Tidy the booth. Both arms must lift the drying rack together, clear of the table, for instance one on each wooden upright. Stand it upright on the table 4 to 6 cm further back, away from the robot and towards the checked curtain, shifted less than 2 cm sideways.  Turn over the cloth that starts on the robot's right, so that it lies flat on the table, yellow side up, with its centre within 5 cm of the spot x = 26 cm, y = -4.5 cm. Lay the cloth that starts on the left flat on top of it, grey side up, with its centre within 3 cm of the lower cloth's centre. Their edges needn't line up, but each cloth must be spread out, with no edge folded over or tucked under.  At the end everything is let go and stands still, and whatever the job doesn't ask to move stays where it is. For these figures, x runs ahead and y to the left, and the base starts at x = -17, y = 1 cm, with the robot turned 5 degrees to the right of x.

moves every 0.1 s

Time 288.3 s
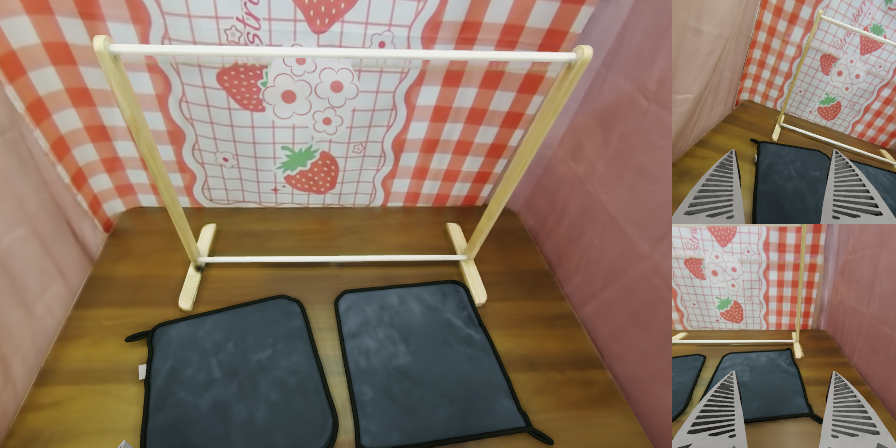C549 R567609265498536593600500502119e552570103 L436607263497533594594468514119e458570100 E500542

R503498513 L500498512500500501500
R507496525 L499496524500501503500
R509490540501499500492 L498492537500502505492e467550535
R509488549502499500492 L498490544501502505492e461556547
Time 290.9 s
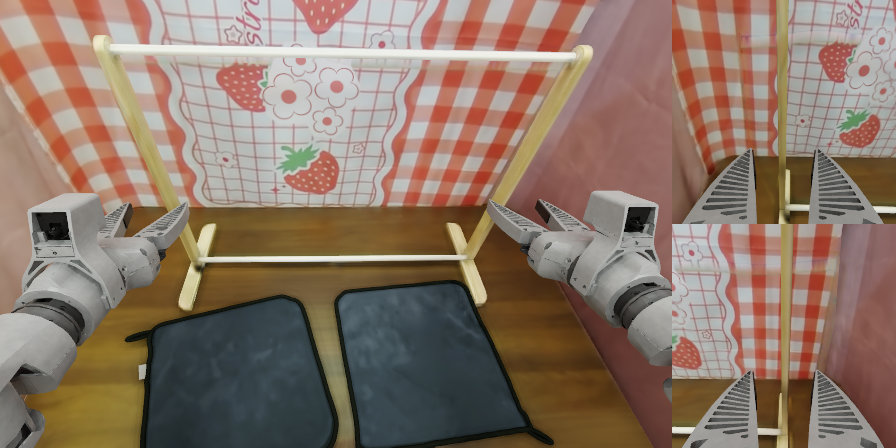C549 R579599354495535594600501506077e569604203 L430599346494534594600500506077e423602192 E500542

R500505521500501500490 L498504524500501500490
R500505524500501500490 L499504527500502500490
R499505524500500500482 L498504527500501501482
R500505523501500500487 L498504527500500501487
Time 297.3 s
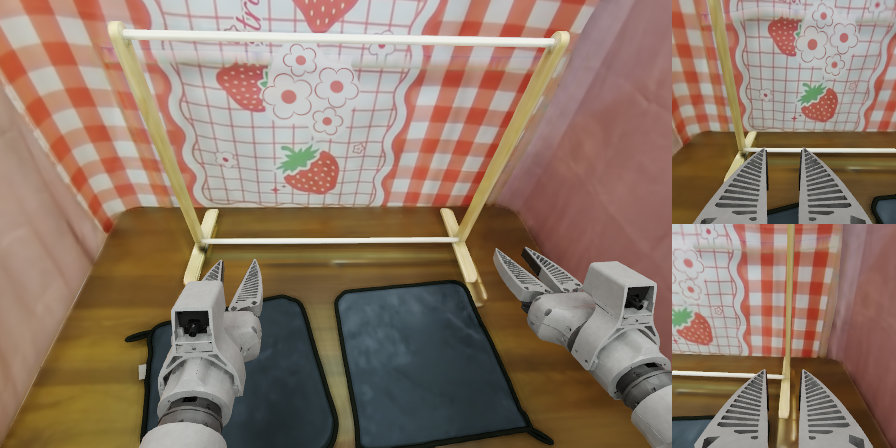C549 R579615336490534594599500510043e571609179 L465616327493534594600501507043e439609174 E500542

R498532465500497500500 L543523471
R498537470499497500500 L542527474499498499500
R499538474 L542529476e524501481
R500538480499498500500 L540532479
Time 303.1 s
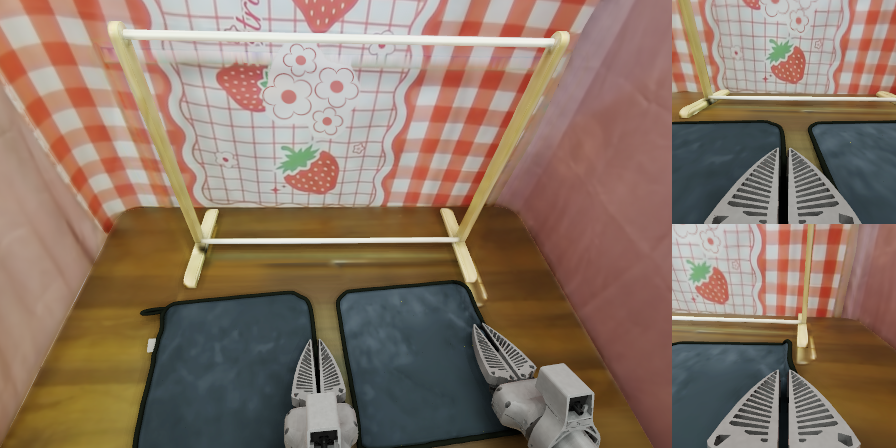C549 R573647320485535593599500515009e567609158 L494647311490533594599500510009e450610163 E500542

R508462498 L488467502
R510455496 L484460503
R512448495 L478454503
R513445495 L475451503
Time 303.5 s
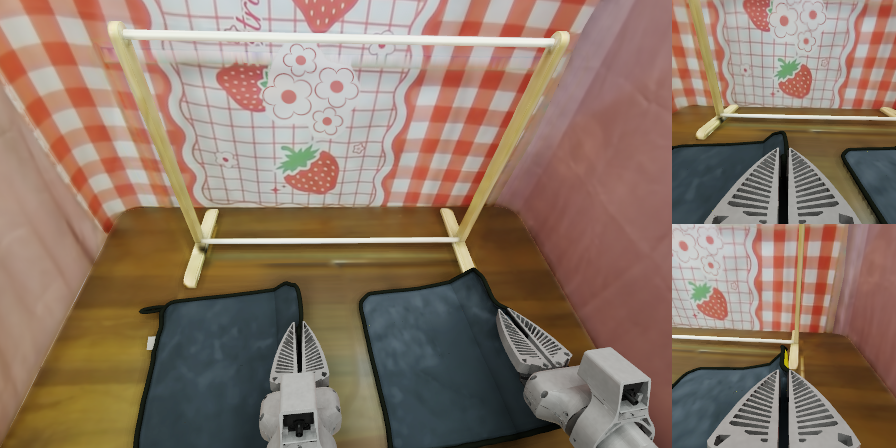C549 R578629318486535593599501515009e570608158 L487631312490533594599500511009e448610161 E500542

R513442496 L471452504500503500492
R511440497 L469453505500505500492
R508440498 L467453505500504500492
R506442500 L466453506501504500492
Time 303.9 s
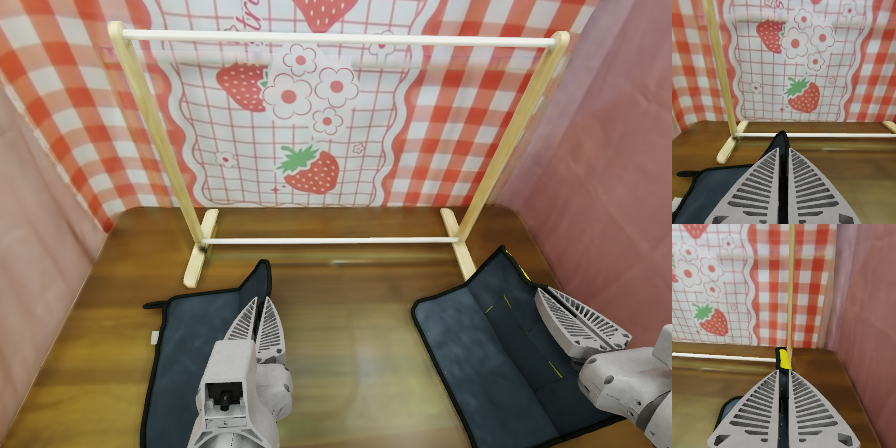C549 R583608316486536592599501515009e575608164 L473614313495535594600500505009e442610163 E500542

R503449501 L464454506501505500492
R501456502 L463456506501505500492
R499473502 L464458506501504500492e487499521
R499487503 L465461506501504500492
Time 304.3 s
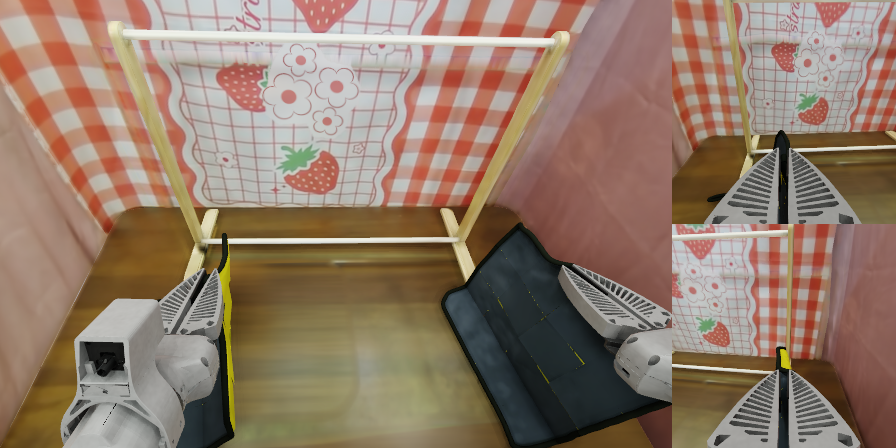C549 R583595316486535593599500515009e579608173 L456599315501535594600500499009e435609169 E500542

R499495502 L471468506501503500492
R499496501e507498498 L476473505501503501492
R499496501e507498497 L488483503
R504498501 L497491502
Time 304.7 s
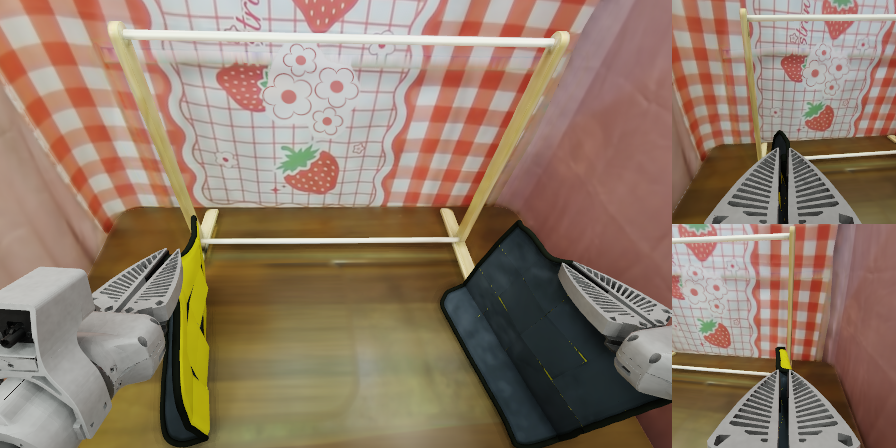C549 R583594316485535593599500515009e580608173 L448592316503535594600500496009e430608175 E500542

L501496501
L501496501
L501496501
L501497501
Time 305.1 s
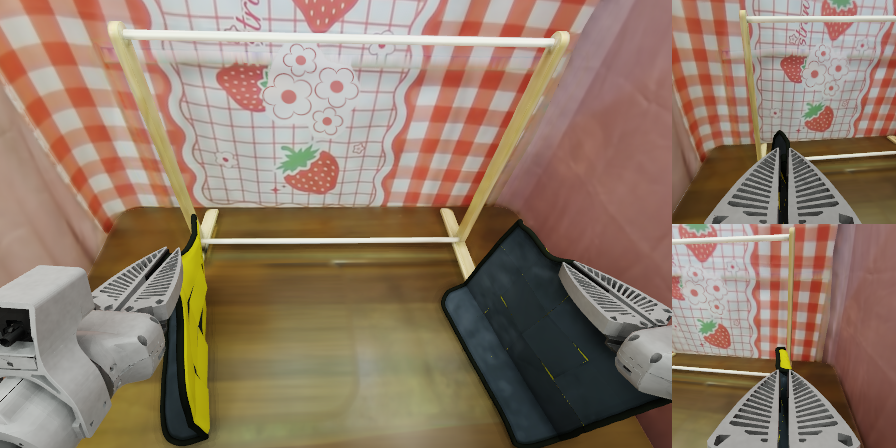C549 R583594317485534593599500515009e580608173 L448591316503535594600500496009e430608175 E500542

L501498500
L500498500
hold
hold
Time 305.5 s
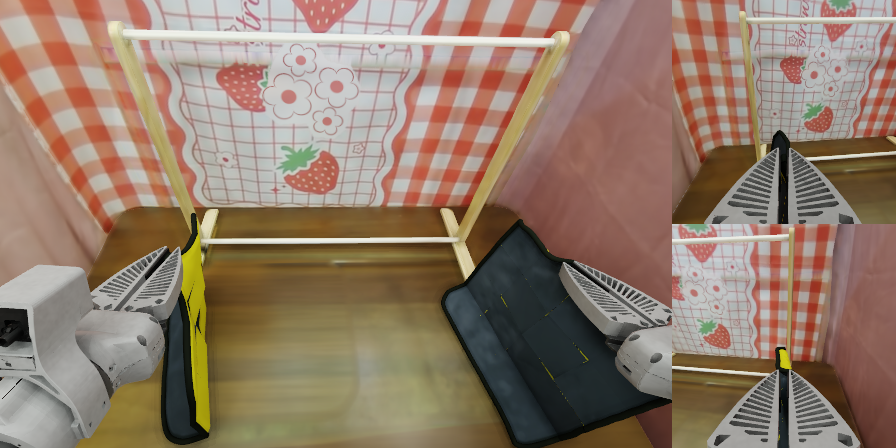C549 R583594317485534593599500515009e580608173 L448591316504535594600500496009e430608175 E500542

hold
hold
R499488500
R498477500
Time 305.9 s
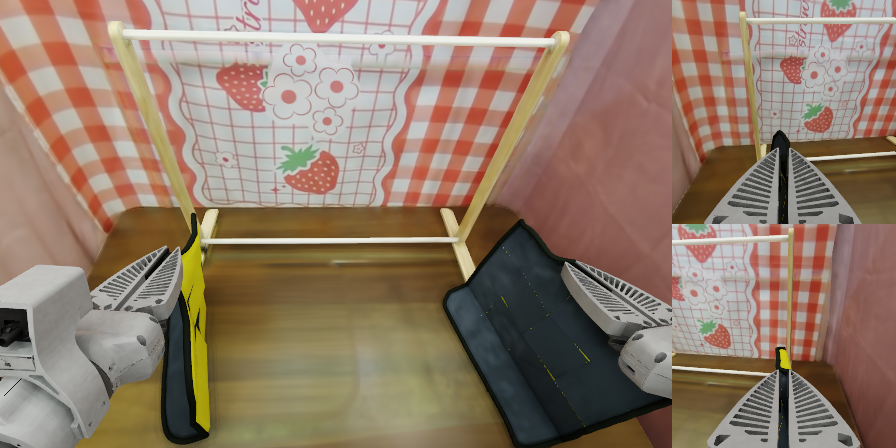C549 R583592316486535593599501515009e580608175 L448591316504535594600500496009e430608175 E500542

R487472502
R478474502
R469483501
R468491501
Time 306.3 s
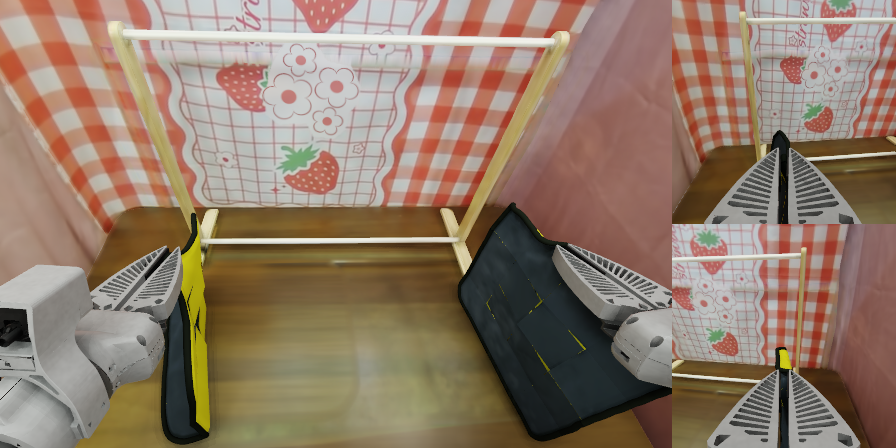C549 R574584316485534593599501515009e580607183 L448591316504535594600500496009e430608175 E500542

R467497501
R468498501
R467498501
R467498501
